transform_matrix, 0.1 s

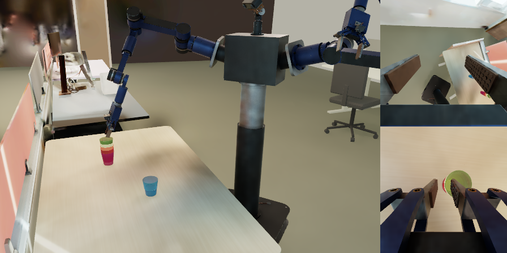R 429 -673 210, 20 -31 -93, -61 -78 13, 24. L 287 481 712, 57 -2 -82, 47 -81 34, 75. Base. Head -47 46. Camera 1716 607 893, -81 -47 -34, -50 87 0
right matrix: 0.763 -0.615 0.200 0.429 -0.546 -0.779 -0.309 -0.673 0.346 0.127 -0.930 0.210; gripper: 0.024
left matrix: 0.672 0.470 0.572 0.287 0.582 -0.813 -0.017 0.481 0.457 0.345 -0.820 0.712; gripper: 0.075
base: 0.000 0.000 0.000
head: -0.815 0.804

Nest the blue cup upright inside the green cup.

right matrix: 0.769 -0.607 0.202 0.430 -0.538 -0.785 -0.308 -0.670 0.345 0.128 -0.930 0.208; gripper: 0.026
left matrix: 0.673 0.469 0.572 0.287 0.582 -0.813 -0.017 0.481 0.457 0.344 -0.820 0.712
head: -0.813 0.804
